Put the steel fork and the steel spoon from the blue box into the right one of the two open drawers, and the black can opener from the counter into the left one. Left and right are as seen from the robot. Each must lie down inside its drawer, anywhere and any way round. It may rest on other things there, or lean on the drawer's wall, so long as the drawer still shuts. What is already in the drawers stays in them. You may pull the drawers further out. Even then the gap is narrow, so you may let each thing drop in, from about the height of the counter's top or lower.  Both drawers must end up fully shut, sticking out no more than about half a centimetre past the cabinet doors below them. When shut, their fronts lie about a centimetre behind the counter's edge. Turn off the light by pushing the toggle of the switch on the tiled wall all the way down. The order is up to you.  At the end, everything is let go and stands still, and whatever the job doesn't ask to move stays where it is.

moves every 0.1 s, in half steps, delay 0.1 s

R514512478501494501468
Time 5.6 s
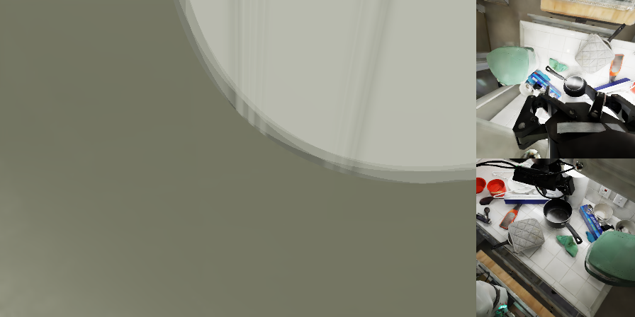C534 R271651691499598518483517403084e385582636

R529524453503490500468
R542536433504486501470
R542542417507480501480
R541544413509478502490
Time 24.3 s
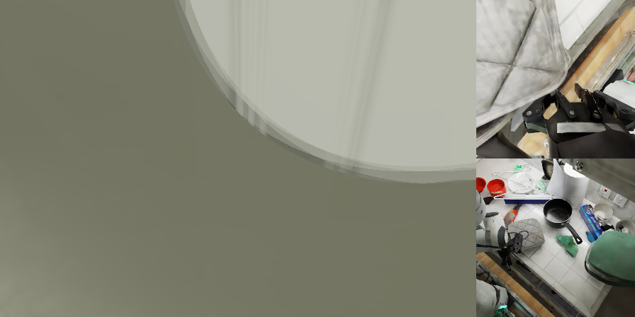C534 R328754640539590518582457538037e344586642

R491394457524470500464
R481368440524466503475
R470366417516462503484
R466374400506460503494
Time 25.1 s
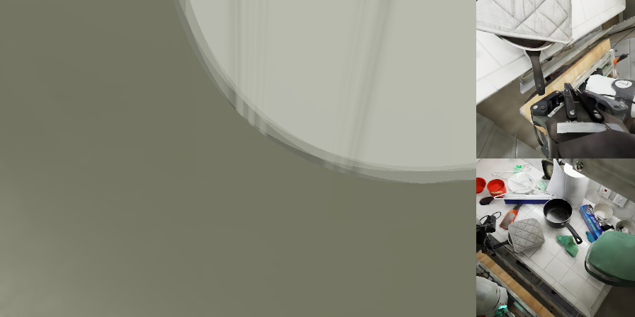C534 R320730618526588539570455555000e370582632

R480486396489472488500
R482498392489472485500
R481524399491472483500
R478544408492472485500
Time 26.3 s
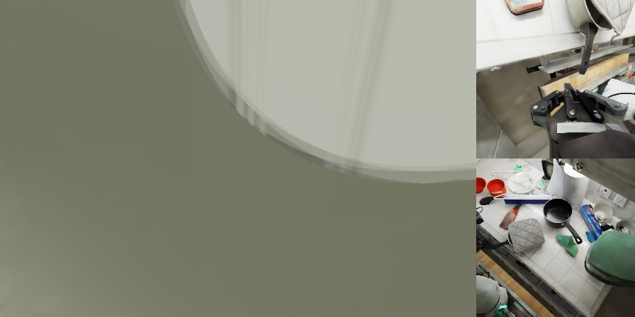C534 R314742596520590539551457574000e344587627

R495526485
R493522483
R493522483
R495522485
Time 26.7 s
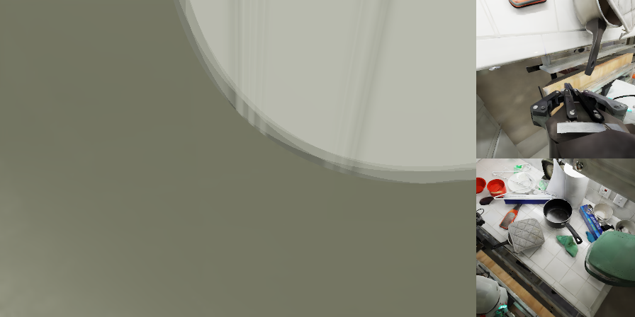C534 R314745595521590538550457575000e340589627

R496516486
R496512486
R495506488
R494504489
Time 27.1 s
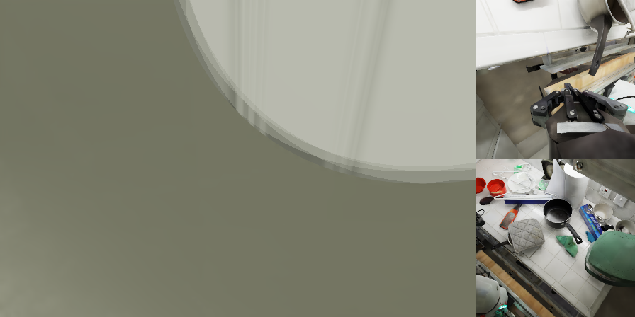C534 R314747595521590538550457575000e337590626

R494502489
R495502490
R497502492
R500502494
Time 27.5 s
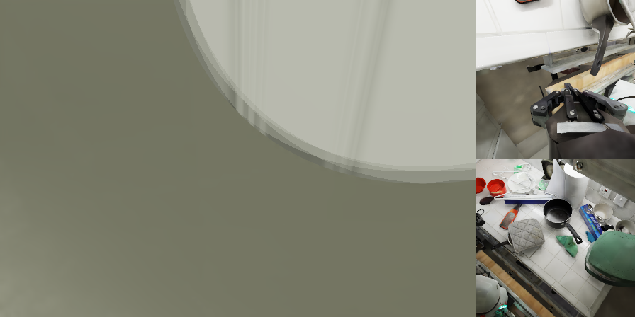C534 R313747594521590538550457575000e337591626

hold
hold
hold
R500496503
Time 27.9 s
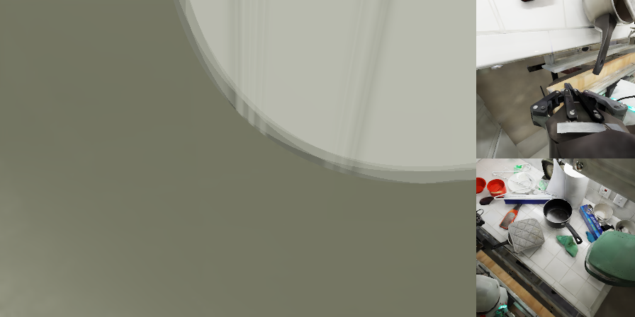C534 R313748593521590538550457575000e336591625

R500496503
R500496503
R500496503
hold
hold
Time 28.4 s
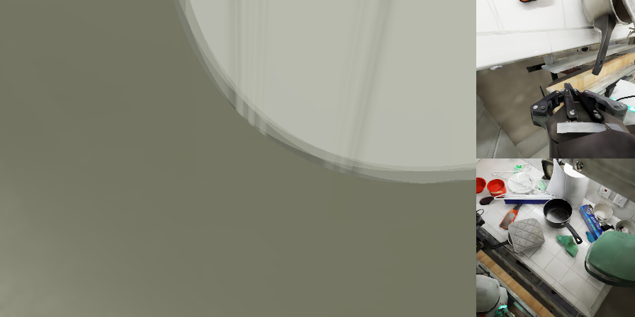C534 R313748593521590538550456575000e336591625

hold
R503458506501498499500
R505416510503500500500
R516394542509500502500
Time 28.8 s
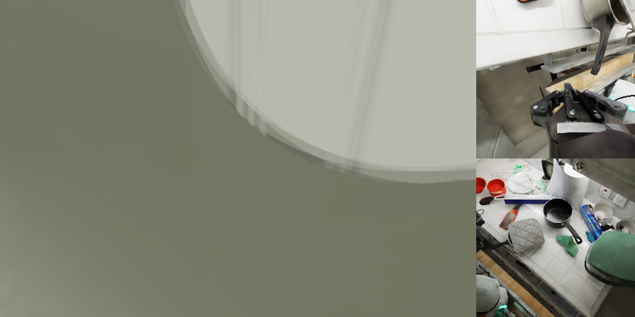C534 R314746594522589539550455574000e338590625

R525386577514500505500
R530412605517500508500
R535444620516498509500
R536468624515498508500
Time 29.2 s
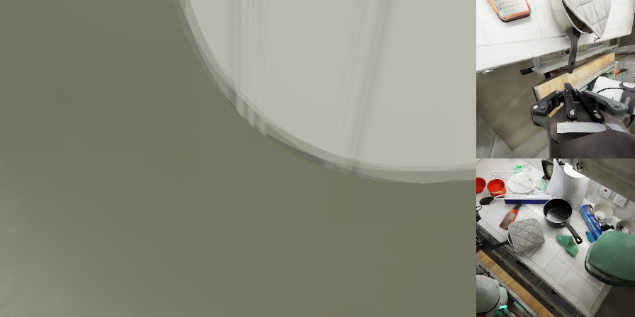C534 R316732603522585547552449568000e353584628

R530484592509498505500
R524494589509498505500
R517502591510498507500
R517506604513498509500
